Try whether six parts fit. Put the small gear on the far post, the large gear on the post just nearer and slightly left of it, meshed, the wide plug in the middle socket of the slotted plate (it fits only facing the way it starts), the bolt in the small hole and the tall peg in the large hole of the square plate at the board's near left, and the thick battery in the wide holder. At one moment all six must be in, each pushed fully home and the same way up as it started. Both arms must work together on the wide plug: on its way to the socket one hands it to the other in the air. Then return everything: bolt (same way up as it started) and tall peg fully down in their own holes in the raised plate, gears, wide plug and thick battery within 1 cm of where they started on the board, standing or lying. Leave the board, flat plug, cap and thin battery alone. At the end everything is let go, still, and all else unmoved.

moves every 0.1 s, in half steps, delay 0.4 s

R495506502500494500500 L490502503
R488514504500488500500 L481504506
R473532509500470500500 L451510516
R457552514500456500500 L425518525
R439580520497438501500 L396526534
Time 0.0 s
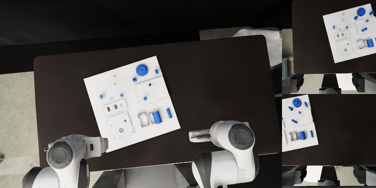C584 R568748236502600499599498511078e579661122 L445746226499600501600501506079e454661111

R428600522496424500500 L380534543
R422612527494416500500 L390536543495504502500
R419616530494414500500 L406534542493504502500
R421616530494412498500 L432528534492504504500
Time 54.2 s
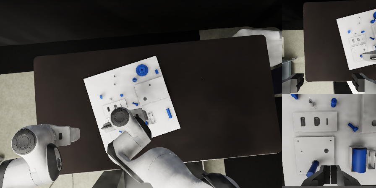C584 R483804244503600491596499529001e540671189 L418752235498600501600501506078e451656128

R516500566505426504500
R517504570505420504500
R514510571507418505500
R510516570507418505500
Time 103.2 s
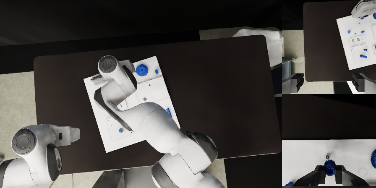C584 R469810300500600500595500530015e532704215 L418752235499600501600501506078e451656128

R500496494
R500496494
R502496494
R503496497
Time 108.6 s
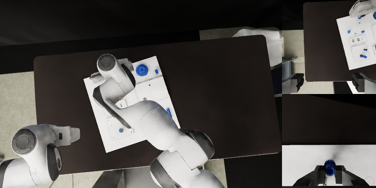C584 R467813302499600500595501531015e531709217 L418752235499600501600501506078e451656128

R502514501
R499510502
R499510502
R499510502
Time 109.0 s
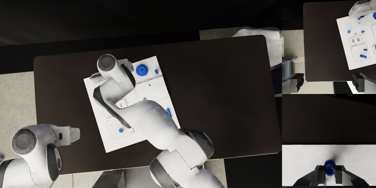C584 R467815302500600499595500531015e531710217 L418752235499600501600501506078e451656128

R499506502
R500506500
R500506500
R500506500
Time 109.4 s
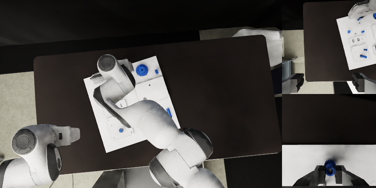C584 R467817302500600499595500531015e531711217 L418752235499600501600501506078e451656128

R500506500
R502506501
R502506501
R502506501
R502502501
R502498501
R503498499502502501523
R503498499502502501523
R503498499502502501516
R503494497
R503490497
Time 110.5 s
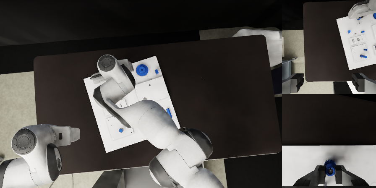C584 R467817302500600499595500531018e531711218 L418752235498600501600501506078e451656128

R503488497
R503488497
R503488497
R503478497
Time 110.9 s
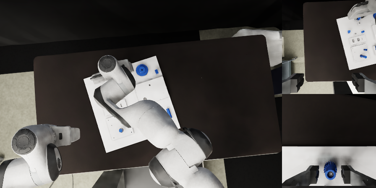C584 R466818302499600500595501531037e531712218 L418752235499600501600501506078e451656128

R504468495
R505458493
R507450492
R522440493497500497535
R536432494495500496535
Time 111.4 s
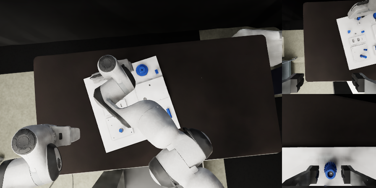C584 R466817303499600501595501530037e531711217 L418752235498600501600501506078e451656128

R583448505495500496520
R625468514494498498500
R657488520494498500500
R670498525493496502500
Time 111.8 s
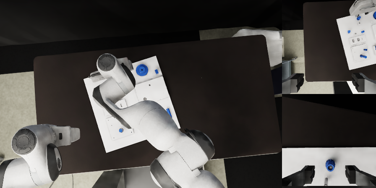C584 R466810304498600502595501530061e532707216 L418752235498600501600501506078e451656128

R645508517495496502500
R612512509497496503500
R562518499497496503500
R529522491497494503500
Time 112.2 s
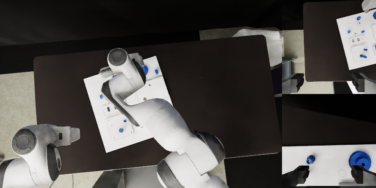C584 R482804308501600502596498529070e538700216 L418752235498600501600501506078e451656128

R506522489499494504500
R498520493498494506500
R497514497499496504500
R496510499499496504500
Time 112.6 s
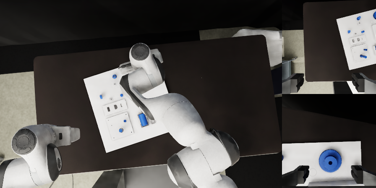C584 R501807311502600501596498528070e545696218 L418752235498600501600501506078e451656128

R496508500499496504500
R496508500499496504500
R496508500499496504500
R496508500499496504500
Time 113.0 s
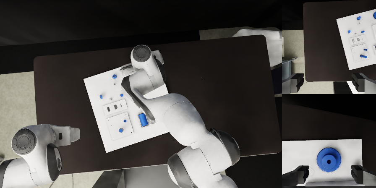C584 R501808310502600501596498528070e545696218 L418752235498600501600501506078e451656128

R496508500499496504500
R496508500
R496506500
R497506501
R499504502
hold
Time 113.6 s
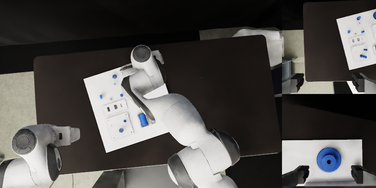C584 R501809310502600501595498530070e545696218 L418752235498600501600501506078e451656128

hold
hold
R497498503
R497498503
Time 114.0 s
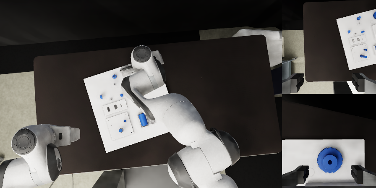C584 R501810310501600500595499531070e546696219 L418752235498600501600501506078e451656128

R497498503
hold
hold
hold
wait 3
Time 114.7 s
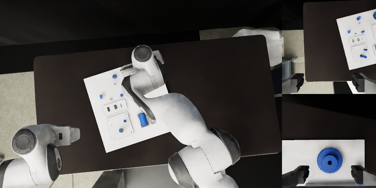C584 R501809310500600500595500530070e546697219 L418752235498600501600501506078e451656128

R501514498
R501528498
R500538500
R499542502
R499536504
R498528506
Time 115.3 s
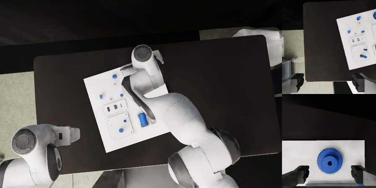C584 R501810310500600500595500530070e546697219 L418752235498600501600501506078e451656128

R498514506
R498504506
R499498504
R499496504
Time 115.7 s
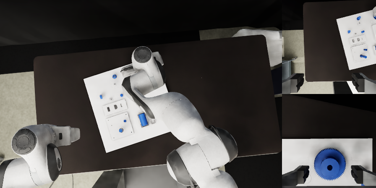C584 R501816310500600499595500530070e545700221 L418752235498600501600501506078e451656128

hold
hold
hold
hold
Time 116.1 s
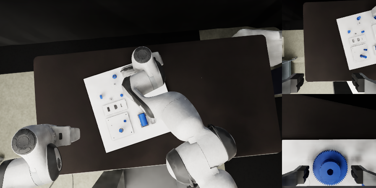C584 R501817310500600499595500530070e545701221 L418752235498600501600501506078e451656128

R501500498500500500460
R501500496500500500460
R501500496500500500470
R501500496500500500491
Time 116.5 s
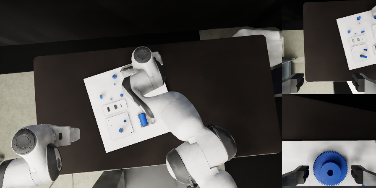C584 R501817310500600500595500530070e545701221 L418752235498600501600501506078e451656128

R501500496500500500493
R501500496500500500493
R501500496500500500493
R501490496
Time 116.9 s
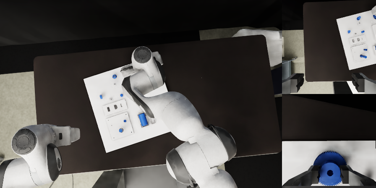C584 R501817311500600500595500530032e545701221 L418752235498600501600501506078e451656128

R501478496
R501458496
R501438496
R479422477
R457416456
R414432421
R383452395495502496490
R370470384495504496490
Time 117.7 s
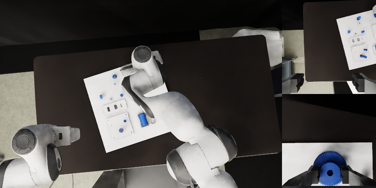C584 R500814312499600502595501530032e545700220 L418752235498600501600501506078e451656128

R374482385495504496490
R405500416496504494490
R435512444498502495490
R472520477
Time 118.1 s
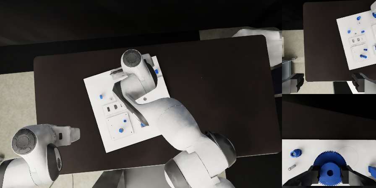C584 R490806306498600502595501531032e542695216 L418752235498600501600501506078e451656128

R492528499
R502528511500504496490
R501524515
R498514518
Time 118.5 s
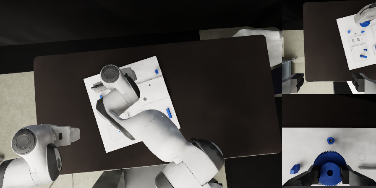C584 R469806290498600501595502532032e534694210 L418752235498600501600501506078e451656128

R498508518
R496502518
R498500518
R498500516
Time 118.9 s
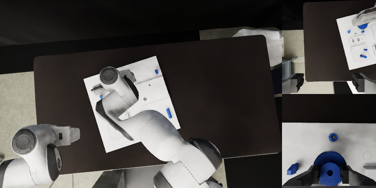C584 R469809288499600499595501532032e533695210 L418752235498600501600501506078e451656128

R498502516
R499502515
R500504511
R502502505
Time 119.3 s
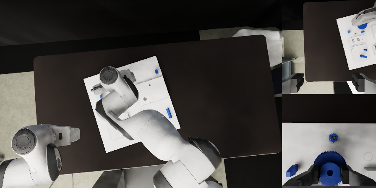C584 R469810289499600499595501532032e533696211 L418752235498600501600501506078e451656128

hold
hold
R501496496
R500496496
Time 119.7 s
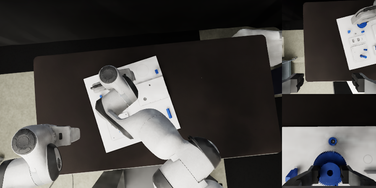C584 R469810291499600501595501530032e533697211 L418752235498600501600501506078e451656128

R500498496
R500498496
R500498496
R499498497
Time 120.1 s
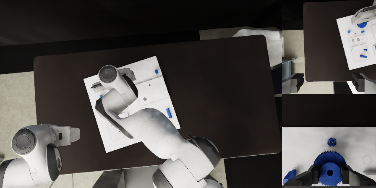C584 R469810291500600501595500530032e533698212 L418752235498600501600501506078e451656128

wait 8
R500500500500498500490
R500502500500496500490
R497504501500492500490
R497506503500490500490
R496506505499492502490
R498506506499492502490
R497508508499494502490
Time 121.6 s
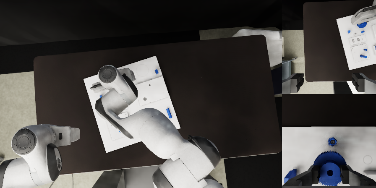C584 R469810291500600500595500531032e533698212 L418752235498600501600501506078e451656128

R497508508499494502490
R495508507
R495510507
R495510507
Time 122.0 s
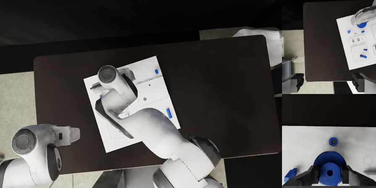C584 R468810291500600500595500532032e533698212 L418752235498600501600501506078e451656128

R495510507
R495510507
R495512507
R495512507
R494510504
R495506502
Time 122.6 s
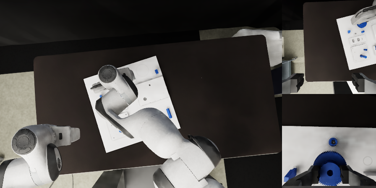C584 R468810291500600500594500533032e533698212 L418752235498600501600501506078e451656128

R495502502
hold
hold
hold
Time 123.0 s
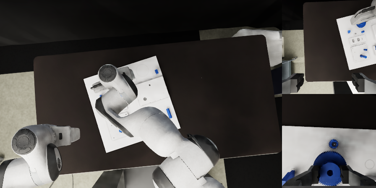C584 R468812292500600500594500535032e533699213 L418752235498600501600501506078e451656128

R498498499
hold
hold
R498500499
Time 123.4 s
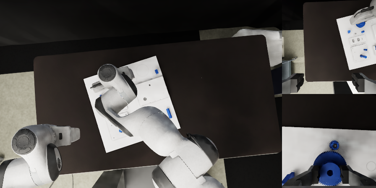C584 R468812292500600500594500535032e533700213 L418752235498600501600501506078e451656128

R498502499
R497502501
R497502501
R497504501
R497504503
R497504503
R497504503
R497506501
R497508501
R498512499
R498514499
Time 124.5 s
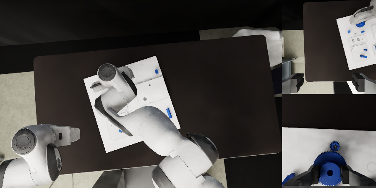C584 R467812293500600500594500535032e532701213 L418752235498600501600501506078e451656128

R498516499
R497516501
R499516502
R499514502
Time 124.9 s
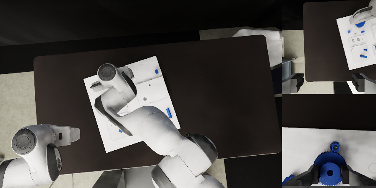C584 R467813293500600500594500535032e532702214 L418752235498600501600501506078e451656128

R499512502
R499512502
R499508502
R499506502
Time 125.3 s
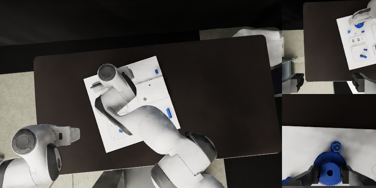C584 R467816293500600499594500535032e532703214 L418752235498600501600501506078e451656128

R499504502
R499504502
R499504502
R499504502
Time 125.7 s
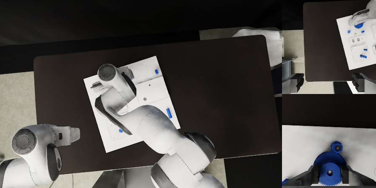C584 R467817293500600499594500535032e532704215 L418752235498600501600501506078e451656128

R500504500
R501504498
R503504499
R503502499
R501498498
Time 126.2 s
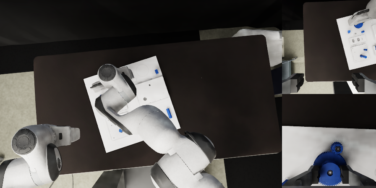C584 R467817293500600500594501535032e532704215 L418752235498600501600501506078e451656128

R503498499500500500540
R503498499500500500540
R503498499501500498530
R503496499501500498508
R503492499
R503492499
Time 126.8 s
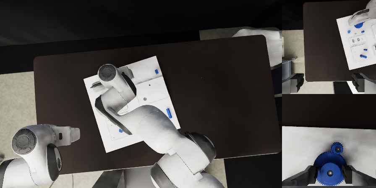C584 R467817293499600500594501535052e531704215 L418752235498600501600501506078e451656128

R503492499
R503492499
R501492498
R501480498
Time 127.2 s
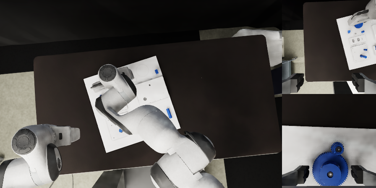C584 R467818293499600500594501535070e531705215 L418752235498600501600501506078e451656128

R501472496
R501458496
R505450493
R518440492497500497465
R529430491497500497465
R570446496508500501480
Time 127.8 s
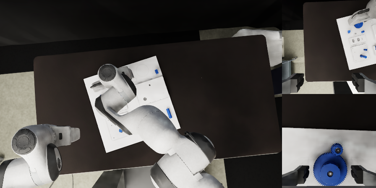C584 R466816294499600501594501535070e532704214 L418752235498600501600501506078e451656128

R607464499521500508500
R652484505532498512506
R682496503538498514500
R697498498539496515500
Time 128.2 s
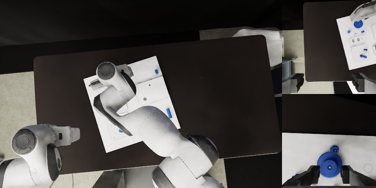C584 R467808295499600502594501535032e533699213 L418752235498600501600501506078e451656128

R696496494542496513500
R676492491540494513500
R657492490538494512500
R614502487528494510500
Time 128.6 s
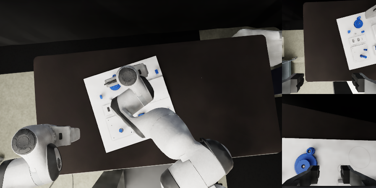C584 R486805301492598520594501534035e540690211 L418752235498600501600501506078e451656128

R578514486519494507500
R537524486509494505500
R509528488503494503500
R492530493501494503500
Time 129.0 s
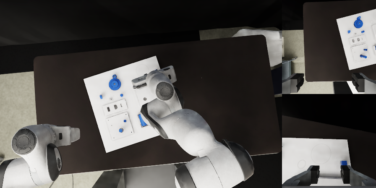C584 R514805303485590542594500534035e550684212 L418752235498600501600501506078e451656128

R487530495499494502500
R487526495499494502500
R486522497499494502500
R485518499499494502500
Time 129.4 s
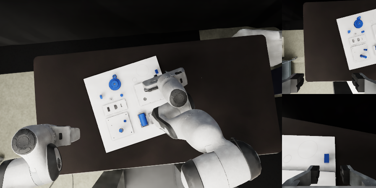C584 R523807302484587547594499534035e554684213 L418752235498600501600501506078e451656128

R485516499501494503500
R485516501501494503500
R485516499499494502500
R489516500
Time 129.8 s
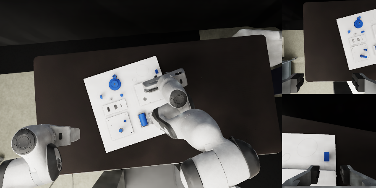C584 R523808302484587547594499534035e554685214 L418752235498600501600501506078e451656128

R492510504
R497504508
R501500509
R500498504
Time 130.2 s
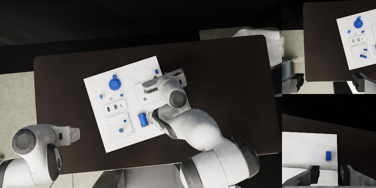C584 R522809301483587547593499536035e554686214 L418752235498600501600501506078e451656128

hold
hold
hold
hold
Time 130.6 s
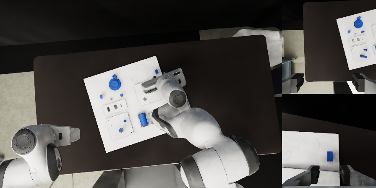C584 R521811302482587546593500537035e554687216 L418752235498600501600501506078e451656128

hold
hold
R499510504
R497522509
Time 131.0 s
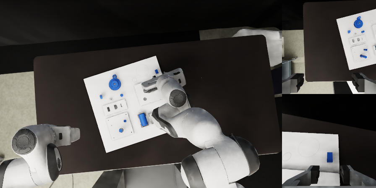C584 R521810302481587546593500537035e554687216 L418752235498600501600501506078e451656128

R494532515
R492540521
R492536521
R492530521
R494518515
R494508511
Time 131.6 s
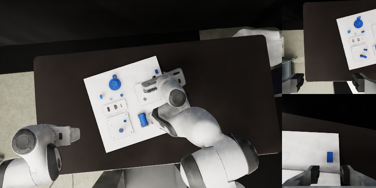C584 R521813303482587546593500537035e554689217 L418752235498600501600501506078e451656128

R495502507
R496500505
R496500505
R496500505
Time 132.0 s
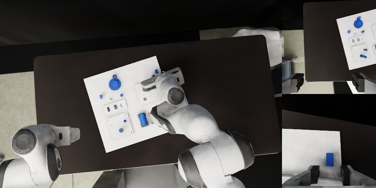C584 R520817304482587546593500537035e553692219 L418752235498600501600501506078e451656128

R497500503
hold
hold
hold
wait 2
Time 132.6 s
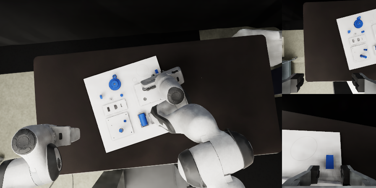C584 R520817305482587546593500537035e553693219 L418752235498600501600501506078e451656128

hold
hold
hold
R504500501500502500472 L507506509499496497464
R504500501500502500472 L515512516497492497464
